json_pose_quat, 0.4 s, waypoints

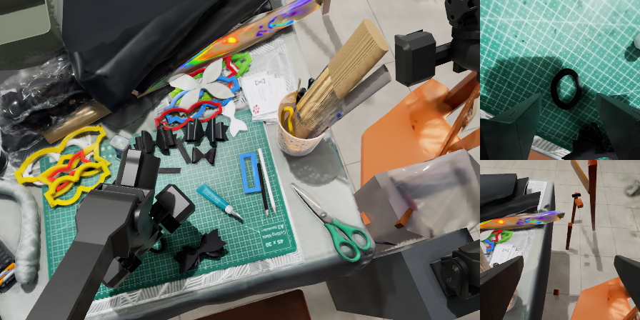R 350 -303 276, 76 2 -64, 3 -100 1, 86. L 235 192 32, 0 0 -100, 45 -89 0, 50. Camera 96 72 778, 30 -10 -95, -32 -95 0
{"right": {"position": [0.350, -0.303, 0.276], "rotation": [0.003, -0.907, -0.014, -0.422], "gripper": 0.086}, "left": {"position": [0.235, 0.192, 0.032], "rotation": [0.001, -0.973, -0.231, 0.001], "gripper": 0.050}}

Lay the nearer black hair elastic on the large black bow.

{"right": {"rotation": [0.003, -0.906, -0.015, -0.423]}, "left": {"position": [0.234, 0.193, 0.012], "rotation": [0.003, -0.972, -0.234, 0.002]}}
